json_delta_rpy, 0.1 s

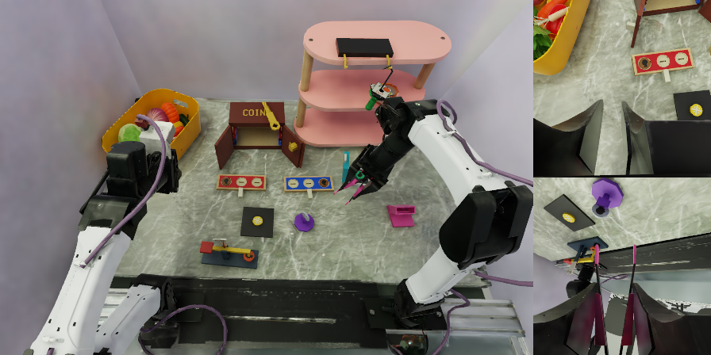R 258 -166 192, -7 37 -92, -60 -75 -26, 36. L 271 277 233, 86 -13 -50, -15 -99 1, 18. Camera -144 44 846, 55 1 -83, 2 -100 1

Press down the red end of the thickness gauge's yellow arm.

{"right": {"position": {"x": 1.3, "y": 10.3, "z": -9.9}, "rotation": {"roll": 1.4, "pitch": 1.8, "yaw": -1.8}, "grip": 0.39}, "left": {"grip": 0.21}}
